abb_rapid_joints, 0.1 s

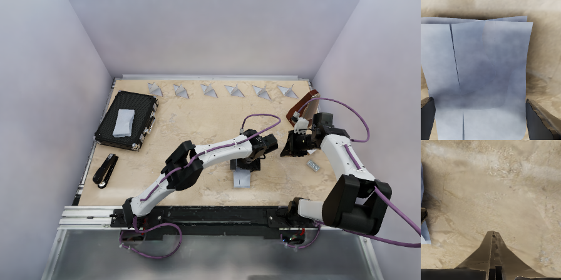R joints -13 76 50 -47 -28 -10, 245 -285 93, 34 39 -85, 10 -92 -38, 0. L joints -66 138 121 -70 -13 -64, 200 -118 29, 21 5 -98, -2 -100 -5, 69. Camera -106 21 856, 48 0 -88, 0 -100 0
T_ROB_R: MoveAbsJ [-12.6,75.6,49.7,-46.6,-27.8,-9.7], vmax, fine, tool0;
T_ROB_R: g_MoveTo 0.0;
T_ROB_L: MoveAbsJ [-65.6,138.5,121.4,-69.6,-12.7,-63.8], vmax, fine, tool0;
T_ROB_L: g_MoveTo 69.4;

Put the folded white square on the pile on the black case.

T_ROB_L: MoveAbsJ [-65.3,134.5,122.2,-71.7,-12.7,-63.5], vmax, fine, tool0;
T_ROB_L: g_MoveTo 63.4;
